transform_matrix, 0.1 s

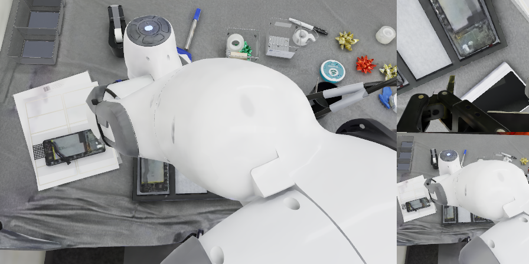R 482 240 134, 1 4 -100, 43 90 4, 86. Camera 154 182 899, 35 -7 -93, -1 -100 7
matrix: -0.903 0.430 0.008 0.482 0.430 0.902 0.038 0.240 0.009 0.038 -0.999 0.134; gripper: 0.086

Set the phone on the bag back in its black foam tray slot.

matrix: -0.830 0.557 0.009 0.480 0.557 0.830 0.017 0.275 0.002 0.020 -1.000 0.119; gripper: 0.087
